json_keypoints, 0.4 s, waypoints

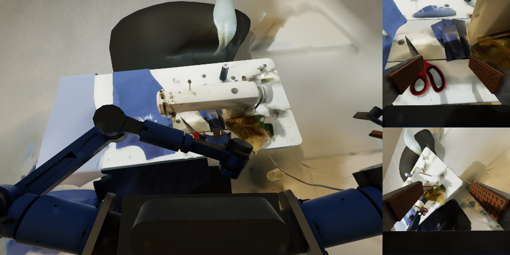R 237 -519 348, 53 9 -85, -55 -73 -41, 75. L 323 -87 74, 65 3 -76, 5 -100 0, 75. Camera 19 18 888, 37 -1 -93, -2 -100 0
{"right": {"points": [174.2, -529.1, 449.3, 263.5, -484.2, 367.5, 211.2, -553.6, 328.0]}, "left": {"points": [244.4, -90.8, 164.7, 325.2, -134.2, 73.9, 320.0, -39.0, 73.8]}}

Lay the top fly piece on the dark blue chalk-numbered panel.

{"right": {"points": [174.2, -529.1, 449.2, 263.4, -484.1, 367.4, 211.2, -553.5, 327.9]}, "left": {"points": [238.1, -97.7, 156.8, 320.8, -140.5, 67.3, 314.6, -45.4, 66.8]}}
